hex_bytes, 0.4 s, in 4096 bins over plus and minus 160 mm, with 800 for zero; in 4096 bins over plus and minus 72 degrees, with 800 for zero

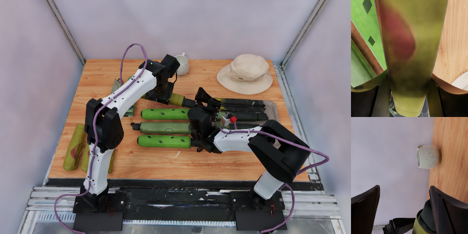R 96 688 502, 30 13 94, -4 99 -13, 70. L -49 732 529, -10 94 33, 25 -30 92, 43. Camera 859, -1 86 51, 100 2 0

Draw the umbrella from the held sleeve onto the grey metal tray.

8088078048008008003428078107ED7F0806802BA4
